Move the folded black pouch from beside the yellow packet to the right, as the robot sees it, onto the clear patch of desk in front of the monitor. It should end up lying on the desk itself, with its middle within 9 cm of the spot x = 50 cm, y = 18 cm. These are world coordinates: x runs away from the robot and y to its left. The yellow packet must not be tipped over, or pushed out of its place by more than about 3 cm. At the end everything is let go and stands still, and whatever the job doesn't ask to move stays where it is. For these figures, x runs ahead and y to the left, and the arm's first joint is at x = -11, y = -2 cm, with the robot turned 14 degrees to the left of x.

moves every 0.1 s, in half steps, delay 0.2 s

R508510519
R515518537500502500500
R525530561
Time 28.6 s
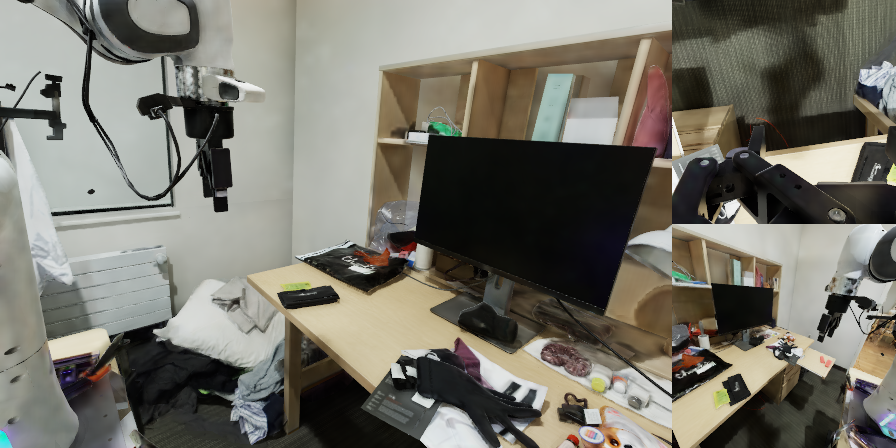C515 R449537393499600507450493586088e368451303

R531540581496504501500
R531542589497506503500
R534542596497508505500
R535544602497508505500
R534542598497508505500
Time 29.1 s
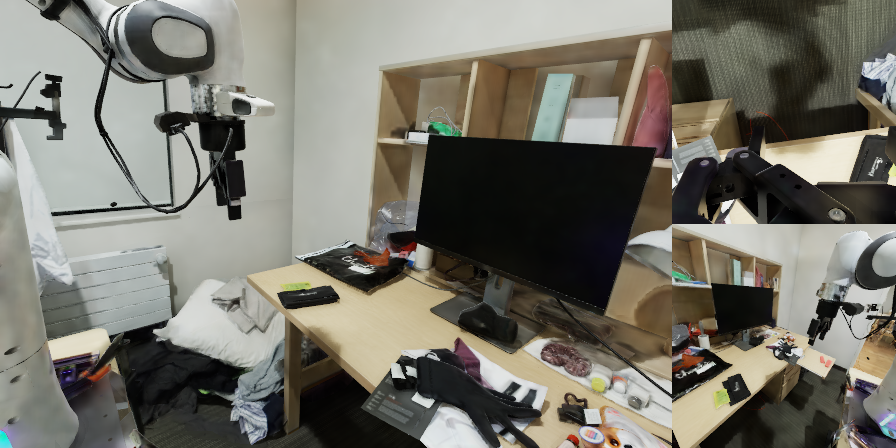C515 R453543401502600507450495587088e375446310

R537544600497508505500
R539546599497508505500
R541544592497508503500
R543548592497508503500
R546550590496508501500
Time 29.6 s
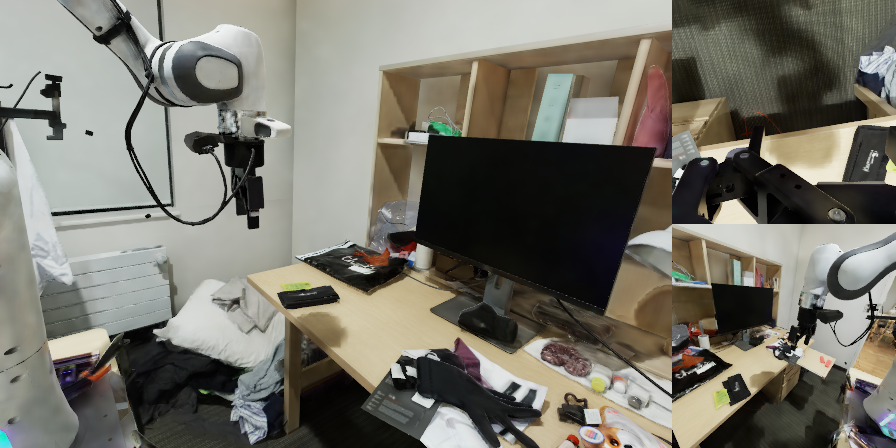C515 R458551416500600506453495588088e389439326

R546548588496508501500
R546552590496506499500
R546554590498506499500
R544552589498506501500
R544554589498508501500
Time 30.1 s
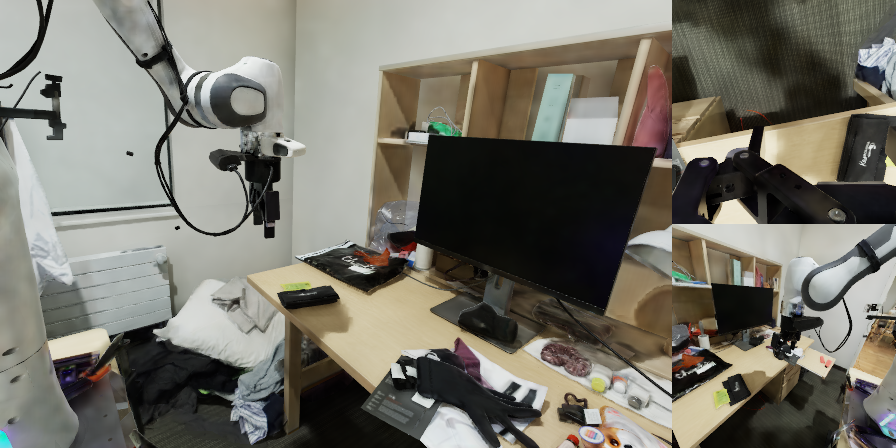C515 R464560430500600504455496589088e404438341

R544556591498508501500
R543554587498508501500
R544558589498508501500
R543560592498508501500
R539558588498506501500
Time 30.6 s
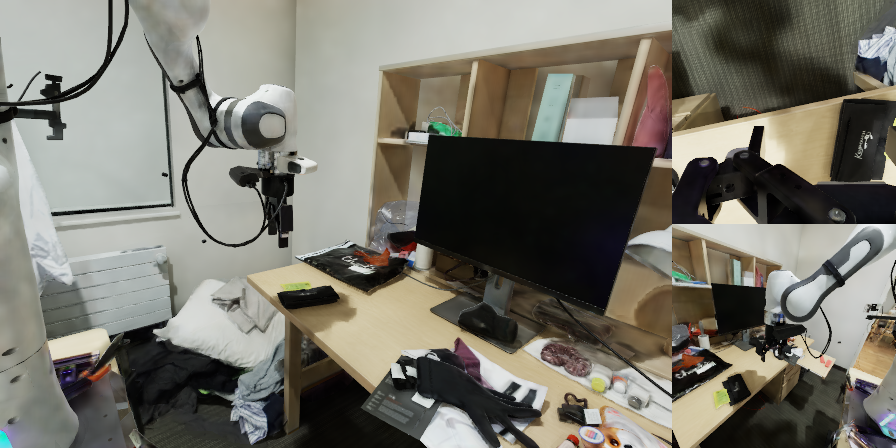C515 R469570442500600502458498591088e418442354

R538560591500506500500
R541562592499506498500
R541560588499508498500
R543562587498508499500
R545564587498508499500
